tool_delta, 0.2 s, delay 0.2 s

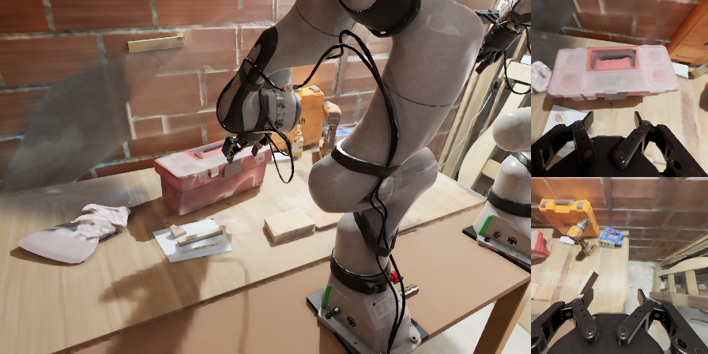R 654 242 1148, -23 87 43, 89 1 46, 90. L -72 452 957, -28 88 39, 81 0 58, 84. Camera 633, 0 48 88, 100 0 0

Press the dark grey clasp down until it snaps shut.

R500500500 L497501492499500500499
